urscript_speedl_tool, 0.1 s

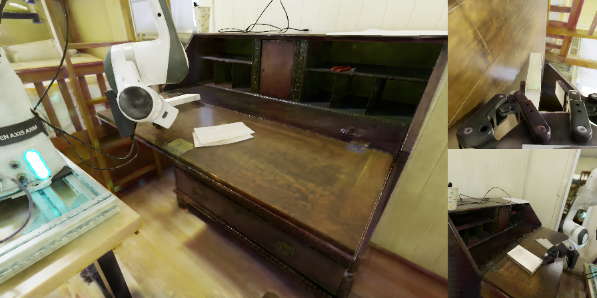R -260 244 767, -22 31 93, -22 -94 26, 48. Camera 285, -1 49 87, 100 2 0

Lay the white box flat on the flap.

speedl(in_tool([-0.001, -0.008, 0.023, 0.42, 0.08, 0.27]), a=5)
rq_move(116)
